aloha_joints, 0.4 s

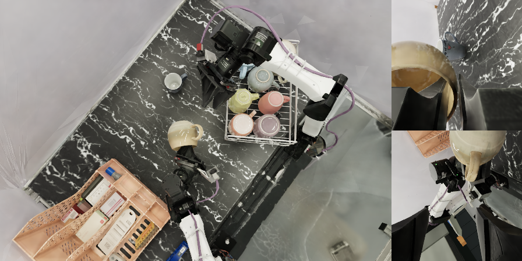R joints 7 111 119 -74 -57 47, 362 -101 310, 11 86 -50, -38 -43 -82, 59. L joints -25 91 44 24 48 84, 343 24 152, 24 -94 -25, -44 13 -89, 8. Camera 278 68 1057, 9 -10 -99, -78 -62 0
[-0.444, 1.586, 0.768, 0.424, 0.832, 1.462, 0.08, 0.117, 1.935, 2.079, -1.294, -0.997, 0.822, 0.65]

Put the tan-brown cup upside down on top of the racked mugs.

[-0.451, 1.558, 0.754, 0.529, 0.898, 1.558, 0.00, 0.118, 1.944, 2.081, -1.298, -0.993, 0.817, 0.65]
